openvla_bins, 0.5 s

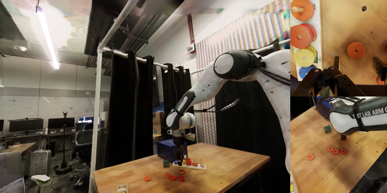R 228 425 753, 5 99 -16, -39 -13 -91, 55. Camera 379, -5 -99 14

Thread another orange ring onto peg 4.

127 131 126 128 128 128 168
